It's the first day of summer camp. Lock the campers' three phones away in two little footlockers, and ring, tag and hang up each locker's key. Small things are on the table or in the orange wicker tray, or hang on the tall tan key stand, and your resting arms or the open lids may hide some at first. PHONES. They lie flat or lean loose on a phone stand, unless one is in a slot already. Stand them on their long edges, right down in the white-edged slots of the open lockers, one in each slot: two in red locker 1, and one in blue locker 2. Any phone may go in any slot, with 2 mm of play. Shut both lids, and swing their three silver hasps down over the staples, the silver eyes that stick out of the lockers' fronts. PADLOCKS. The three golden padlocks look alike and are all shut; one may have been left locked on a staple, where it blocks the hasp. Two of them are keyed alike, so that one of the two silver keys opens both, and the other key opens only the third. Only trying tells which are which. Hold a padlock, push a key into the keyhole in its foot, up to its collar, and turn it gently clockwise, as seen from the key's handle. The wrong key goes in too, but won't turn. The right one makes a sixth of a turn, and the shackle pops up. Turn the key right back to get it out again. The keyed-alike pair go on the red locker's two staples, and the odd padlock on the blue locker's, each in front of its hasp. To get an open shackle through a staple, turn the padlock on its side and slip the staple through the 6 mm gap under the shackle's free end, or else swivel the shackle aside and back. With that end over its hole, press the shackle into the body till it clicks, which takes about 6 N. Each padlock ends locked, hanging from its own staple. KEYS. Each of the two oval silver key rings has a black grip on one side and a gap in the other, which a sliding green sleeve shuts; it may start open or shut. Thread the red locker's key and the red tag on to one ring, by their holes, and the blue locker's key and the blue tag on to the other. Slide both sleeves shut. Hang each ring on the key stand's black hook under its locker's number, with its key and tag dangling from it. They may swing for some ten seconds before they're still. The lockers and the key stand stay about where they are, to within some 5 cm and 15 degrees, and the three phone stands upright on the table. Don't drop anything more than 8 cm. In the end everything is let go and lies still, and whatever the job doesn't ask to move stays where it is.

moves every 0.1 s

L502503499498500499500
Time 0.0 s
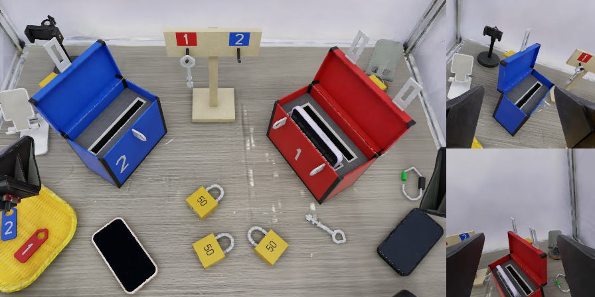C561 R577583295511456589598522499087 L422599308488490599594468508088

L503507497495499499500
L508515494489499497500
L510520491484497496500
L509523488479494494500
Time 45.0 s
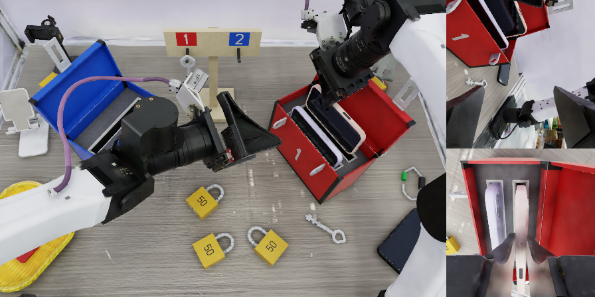C561 R555633352482594529585500552011 L519621321587521545534409477087

R500512497
R500513497
R500513498
R500512498
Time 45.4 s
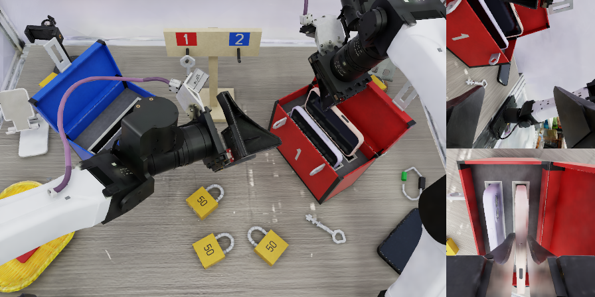C561 R555635352482594530585500552011 L519621321587521545534409477087

R500513498
R501513498
R500513497
R500513497
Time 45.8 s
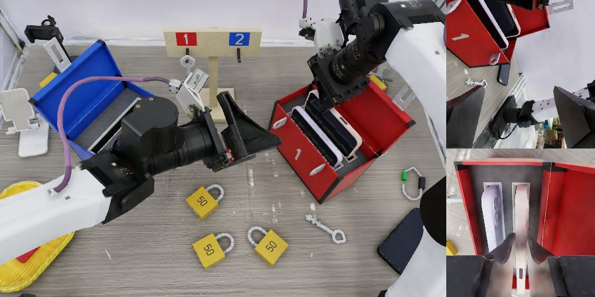C561 R555637352482594530585500552011 L519621321587521545534409477087

R500515498
R501516498
R501519498497501500490
R500521499497501500490
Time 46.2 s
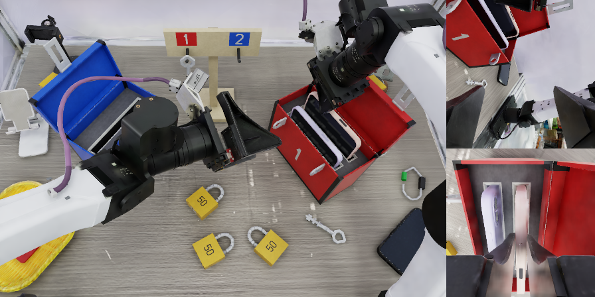C561 R555638352482594530585500552011 L519621321587521545534409477087

R500519499
R499520499
R500521499
R499519499
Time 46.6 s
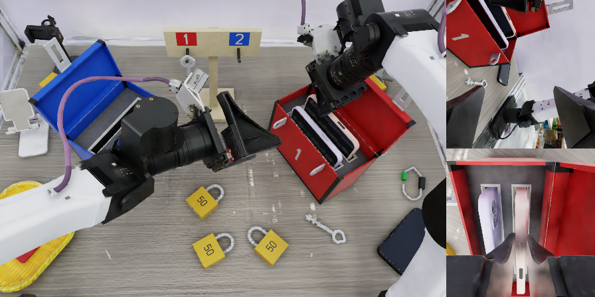C561 R555641352482594530585500552011 L519621321587521545534409477087

R500519499
R499519499
R500519499
R499519499
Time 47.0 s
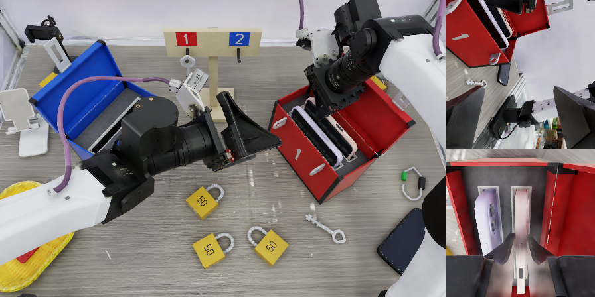C561 R555643352482594530585500552011 L519621321587521545534409477087

R499519499
R499517498
R500516498
R500516498
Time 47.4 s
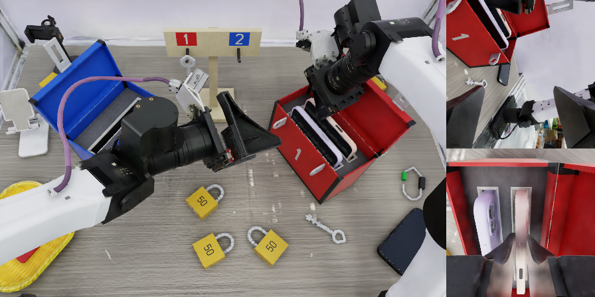C561 R555643352482594530585500552011 L519621321587521545534409477087

R500516498
R499516498
R499516498
R499516499
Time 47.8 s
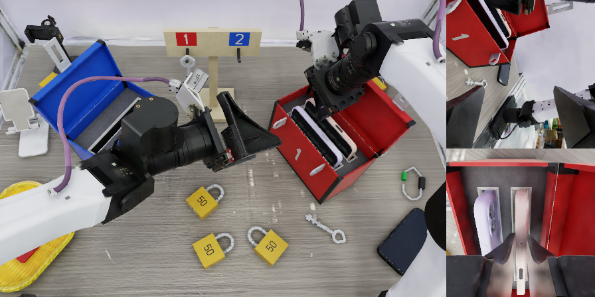C561 R555643352482593531585499552011 L519621321587521545534409477087

R500515499497500500490
R500515499496500499517
R500516499496500499517
R500515499496500499516
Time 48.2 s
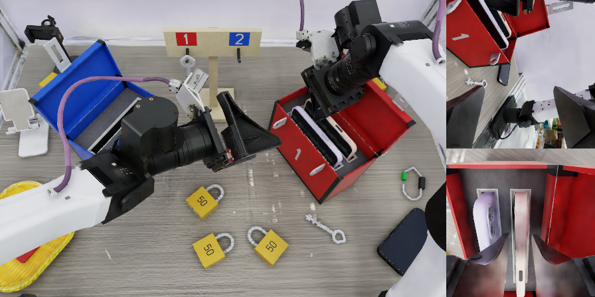C561 R554644352482593532586499552026 L519621321587521545534409477087

R501514497496500499500
R501510496496500500500
R501505496
R500501498
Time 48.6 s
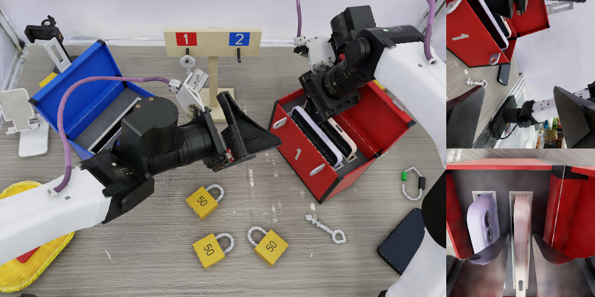C561 R555647352482594530586500552027 L519621321587521545534409477087

R500499498
R500499498
R500499498
R500499498
R500499498
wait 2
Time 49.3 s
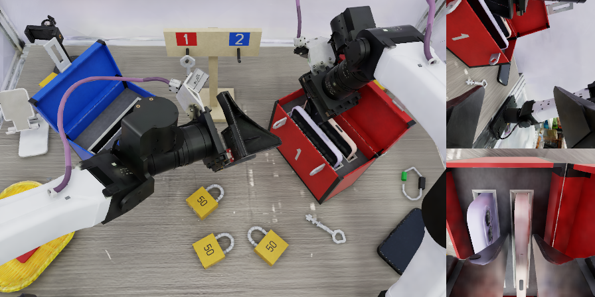C561 R555648352482594529586500552027 L519621321587521545534409477087

hold
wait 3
R500494501
R500489501
R500478500
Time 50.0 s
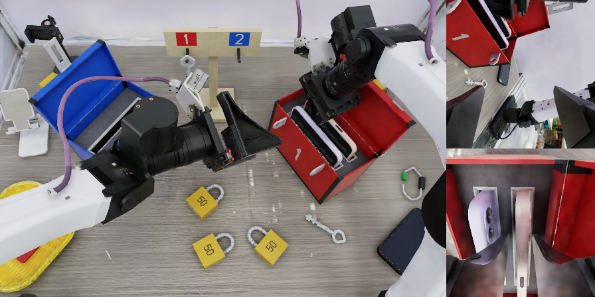C561 R555646351482594528586500552027 L519621321587521545534409477087

R500468500
R502460491500502500540
R505457480498504500540
R509457462495509500540
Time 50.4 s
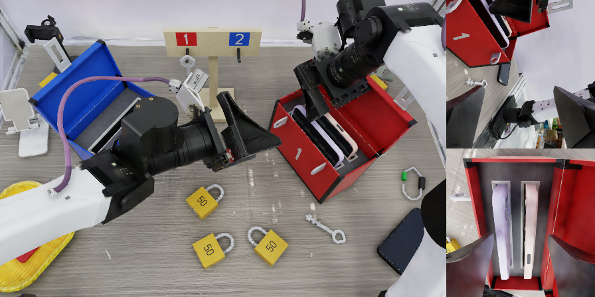C561 R553637349480594527586504552067 L519621321587521545534409477087

R517450452496513499522
R523443443498518498518
R524439437499521498508
R518450438498522499500
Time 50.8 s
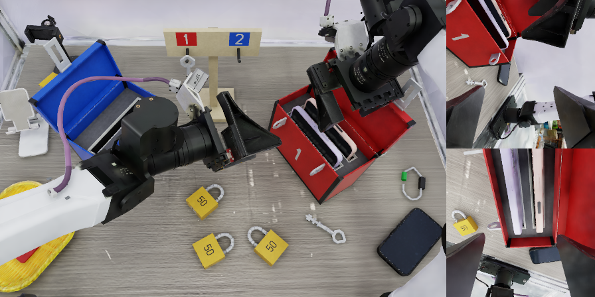C561 R557623335484595525592505540086 L519621321587521545534409477087

R512464440496521499500
R510476445495521499500
R508488445493522499500
R507496444492523499500
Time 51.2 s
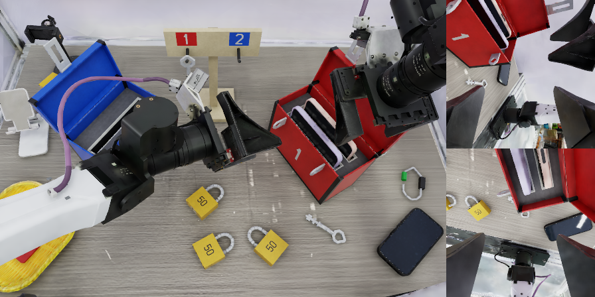C561 R559615322487596526597506524086 L519621321587521545534409477087

R505500448493521499500
R503506450494521499500
R502513452494523499500
R503515460495520499500
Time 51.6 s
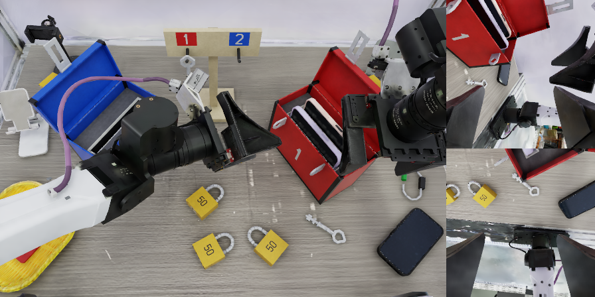C561 R560617305492598519600508502086 L519621321587521545534409477087

R504520464495521499500
R505525468496522499500
R505525473497520499500
R507529478498521499500
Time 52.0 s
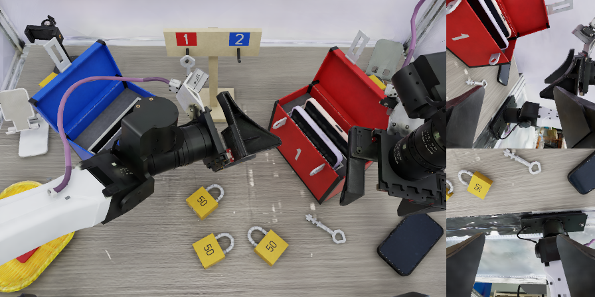C561 R561624294495599512598507483086 L519621321587521545534409477087

R510531483500521499500
R511532486499520499500
R516534489499521499500
R521534494500521499500
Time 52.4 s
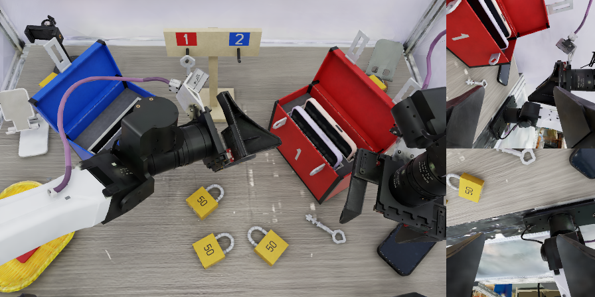C561 R563632288496600508595506469086 L519621321587521545534409477087

R522536495500520499500
R526535497500519499500
R529533500500518499500
R533534501500517499500
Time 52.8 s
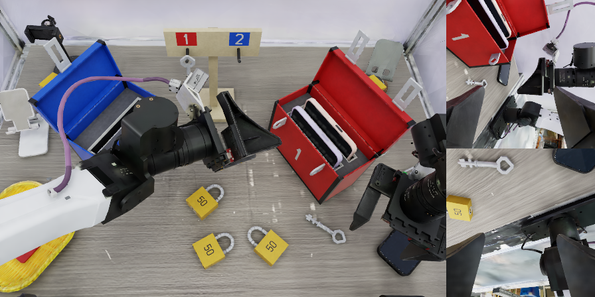C561 R570643286498600504586504448086 L519621321587521545534409477087

R537532502500515499500
R539529503499511499500
R541527505499510499500
R530521504499505499500
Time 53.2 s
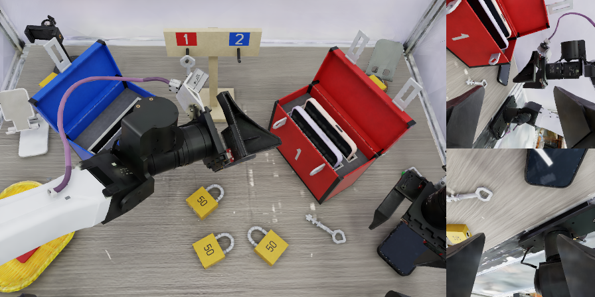C561 R583652286499600502572502431086 L519621321587521545534409477087

R529521503499503499500
R528519503499502498500
R530520502498503499500
R527518501498503499500
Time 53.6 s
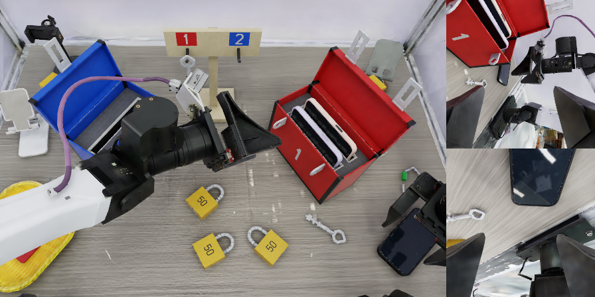C561 R591657288498600501567502426086 L519621321587521545534409477087

R520518500499501498500
R514517499
R510517498499499498500
R509517497
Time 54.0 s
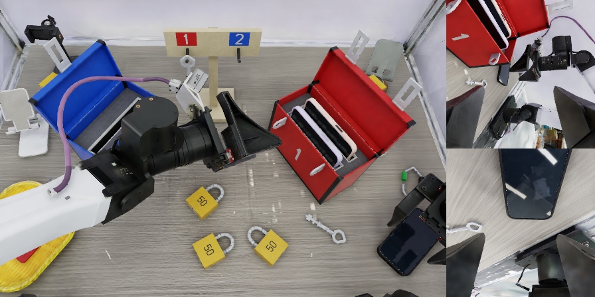C561 R595660289498600501566502425086 L519621321587521545534409477087

R508515497
R507512496
R505512495
R503513495
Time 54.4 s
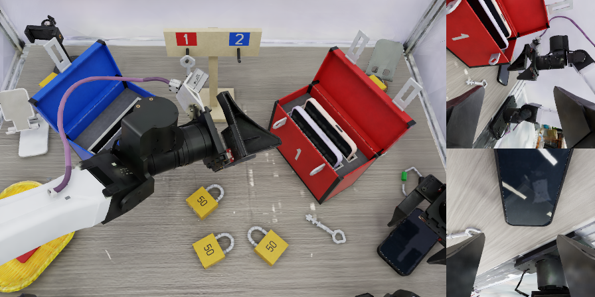C561 R596663290498600501566502425086 L519621321587521545534409477087

R502514494
R502512494
R503509495
R503506495
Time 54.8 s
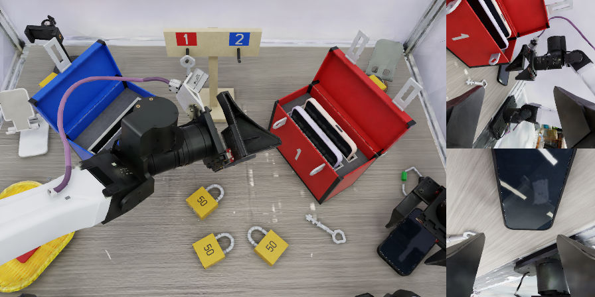C561 R596665290498600501566502425086 L519621321587521545534409477087

R502506494
R502505493
R502505493
R502505494
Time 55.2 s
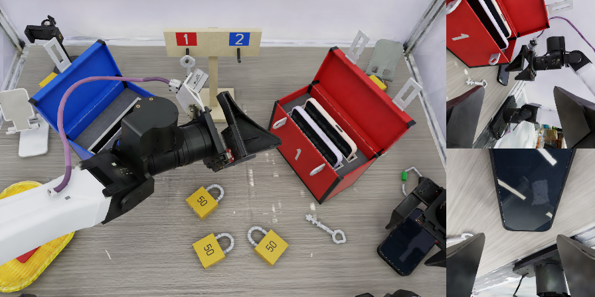C561 R596665289499600501566502425086 L519621321587521545534409477087

R502503496
R501502498
hold
hold
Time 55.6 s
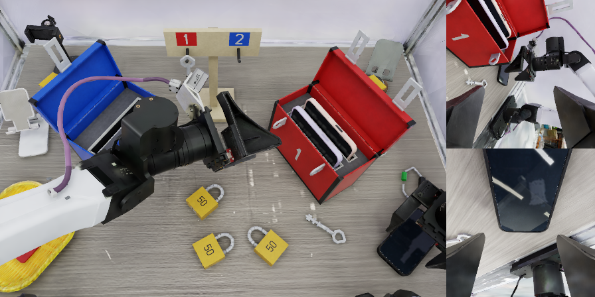C561 R597666288500600500567500425086 L519621321587521545534409477087

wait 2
R500503499500501500500
R500506499
R500508498
R501508499501502500500
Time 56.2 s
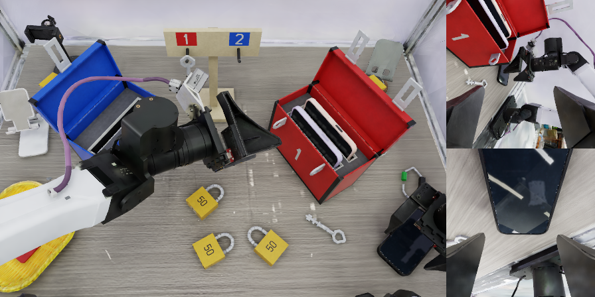C561 R596667287499600499566500425086 L519621321587521545534409477087

R502508500
R502508500
R502506501
R501503502
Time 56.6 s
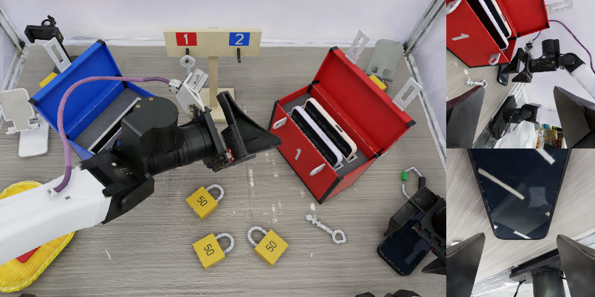C561 R597670286500600499565500424086 L519621321587521545534409477087

R501501503
R501500502
hold
hold
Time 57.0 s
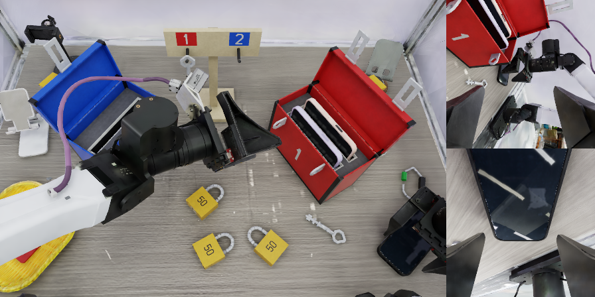C561 R597670287500600500565500424086 L519621321587521545534409477087

R500504501
R499507501
R499509501
R499509501
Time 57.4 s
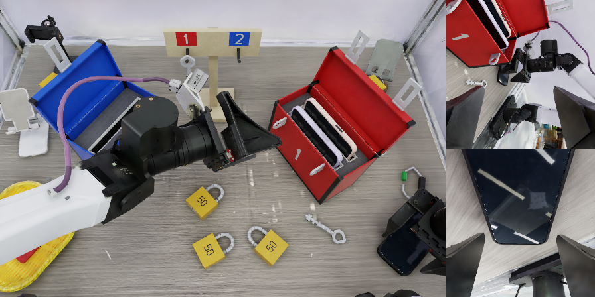C561 R597672286500600499565500424086 L519621321587521545534409477087

R500509502
R500509503
R500508503
R501505503
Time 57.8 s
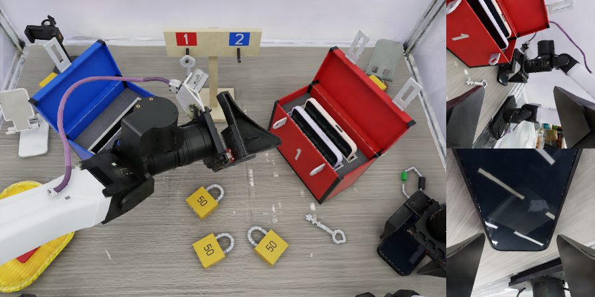C561 R597675286499600499565500424086 L519621321587521545534409477087

R501502503
R500500502
hold
hold
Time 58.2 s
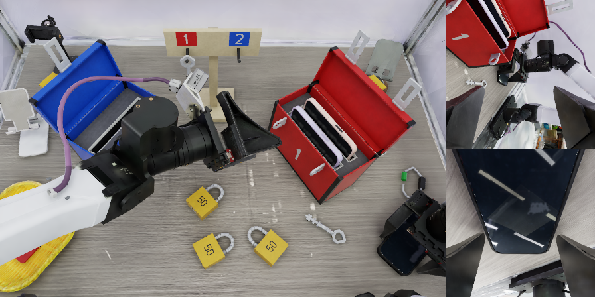C561 R597675287500600500565500424086 L519621321587521545534409477087

hold
R499500501
R499501501
R499501501500500501460
R499501500500500501460
R499501500500500501460
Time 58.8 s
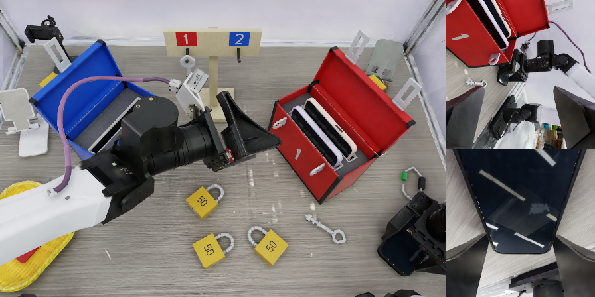C561 R597675287500600500565500424076 L519621321587521545534409477087

R499500500500500500460
R499500500500500500460
hold
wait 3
R500495500 L498499500499501502460
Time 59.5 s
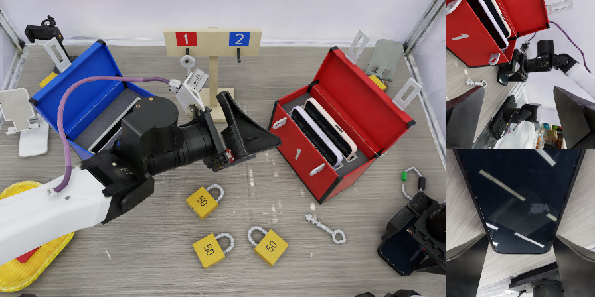C561 R597675287500600500565500424076 L519621321587521545534409477081

R500490500 L497499500499503504460
R498476501501500501490 L493498501497506509466
R496463502502499501490 L490499500496509514493
R491450504504496503490 L488503498495511518500
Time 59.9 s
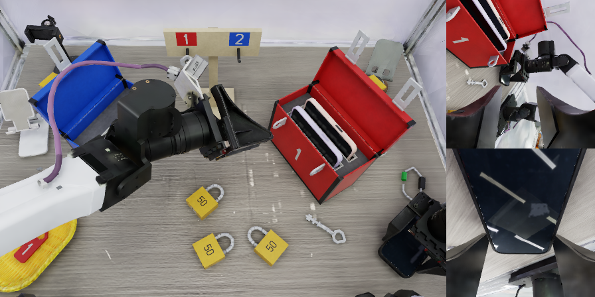C561 R596672286499600499565500424076 L517616324587525543537410476043

R487443508507494504490 L487510494494512520500
R483447506507493505490 L488519491492512520500
R475450502506490507490 L489526489491511519500
R470451499506488509490 L491527489491510518500
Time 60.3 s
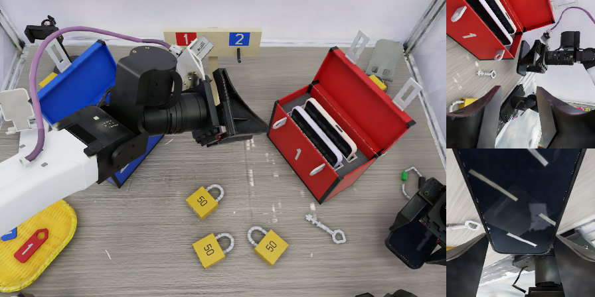C561 R593659288496600505569506428076 L515615325586537535547415475043

R467449499507487510490 L492525489492510516500
R475459500507490508490 L494519490494508512500
R472460499508490508490 L498519490495507510500
R469460497508489509490 L503520490496505508500
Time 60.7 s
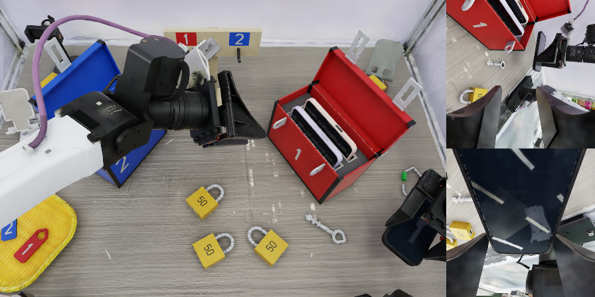C561 R587649288489599509575515435076 L514618324584546530553419476043

R463455498510487510490 L507520491496505507500
R471461500509489508490 L507516491497504505500
R468464500509489508490 L507514491498504504500
R463465500509489509490 L507511491499503503500
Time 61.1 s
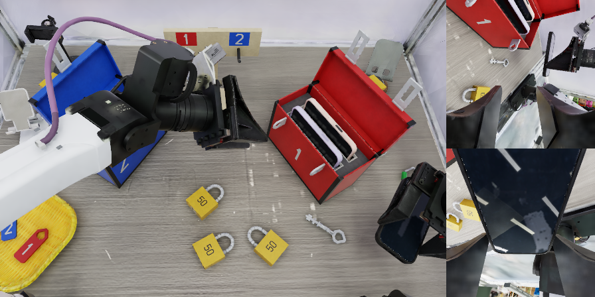C561 R579641287481597513580523444076 L516621324583548528555419477043

R456462501511487511490 L508511492499503503500
R465466502510491509490 L506511494499502503500
R463469504510493510490 L505510495499502503500
R459473506509493511490 L503507496
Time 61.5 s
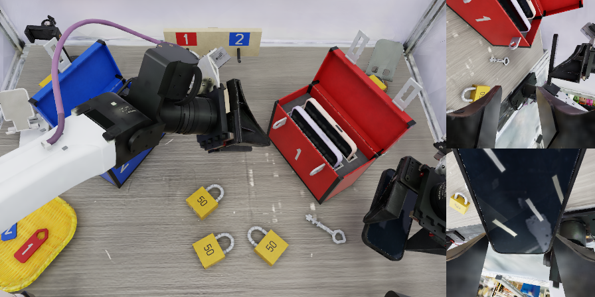C561 R570635287474595516585531457076 L517622323583549526555420477043

R451472508511491512490 L503506496
R447473513513491513490 L503506496
R447475517513493513490 L503506496
R447477523514494513490 L502505496
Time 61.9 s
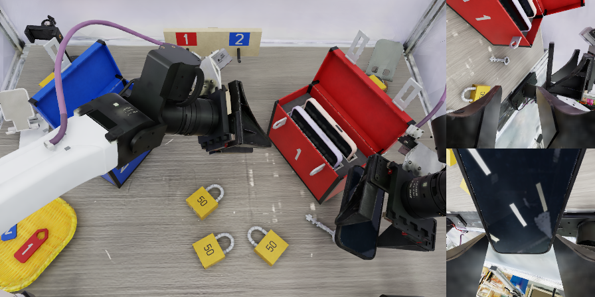C561 R556633287464592516587539470076 L517623322583550526555420477043

R461480522512497511490 L500504498
R461483525512498511490 L499502499
R459487527511498511490
R453490530511496512490
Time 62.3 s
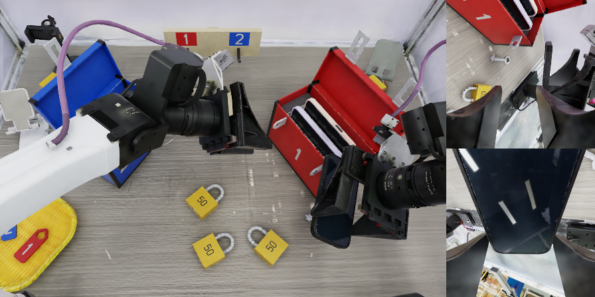C561 R546631291458589520586546478076 L517623322583550525556421476043

R460492525509496510490
R465494526509498510490
R468493525509498510490
R467493524509497509490
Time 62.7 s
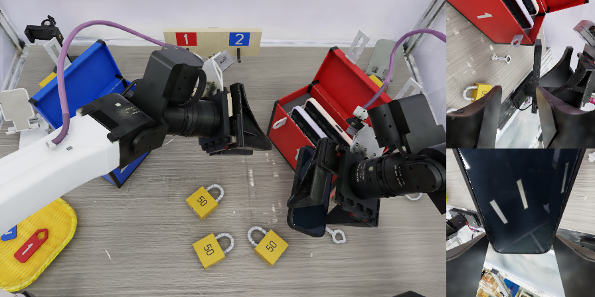C561 R538633296454586521585550483076 L517623322582551525556421476043

R469493522508497509490
R472492521508498509490
R477491518507499508490
R479490516507499508490
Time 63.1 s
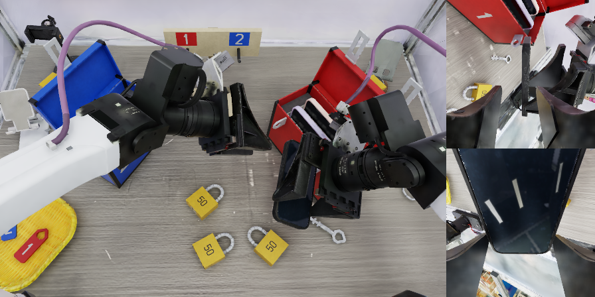C561 R532635300451585522584552486076 L517623322582551525556421476043

R480489514506498507490
R481490513506498507490
R481490513506498507490
R481489513506498507490
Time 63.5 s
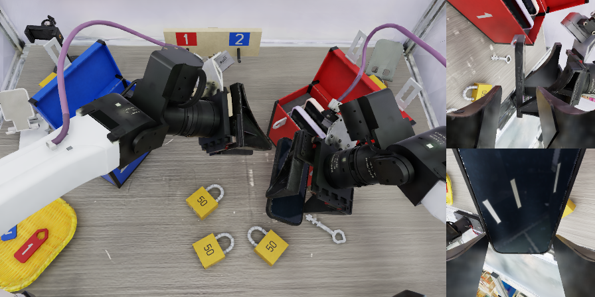C561 R530636301450584522584553488076 L517623322582551525556421476043

R483489512506498507490
R485488510506499507490
R487487509505499506490
R488487507505499506490
